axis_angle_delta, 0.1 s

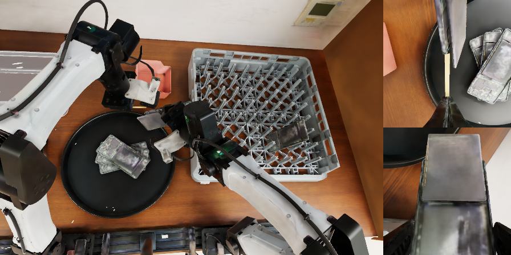R 335 -57 160, 68 39 -62, 36 56 75, 73. L 362 67 173, 0 -18 -98, -99 14 -2, 1. Camera 48 -12 760, 39 -15 -91, -3 -99 15

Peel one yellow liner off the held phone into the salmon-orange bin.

right position: -0.3 0.2 -0.2; rotation: 0.89 0.30 0.35 1.5; gripper: 5.4
left position: 0.6 0.2 0.8; rotation: 0.46 -0.85 -0.27 2.1; gripper: 0.0
